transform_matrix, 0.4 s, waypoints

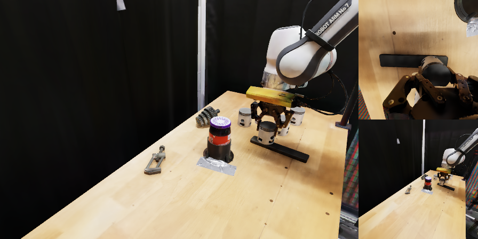R 559 -100 58, -1 1 -100, 100 -5 -1, 58. Camera 412 612 475, 53 -69 -48, -80 -60 -3
matrix: 0.051 0.999 -0.012 0.559 0.999 -0.051 0.014 -0.100 0.014 -0.013 -1.000 0.058; gripper: 0.058

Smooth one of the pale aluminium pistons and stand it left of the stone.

matrix: 0.069 0.997 -0.018 0.568 0.998 -0.069 0.001 -0.095 0.000 -0.018 -1.000 0.053; gripper: 0.017
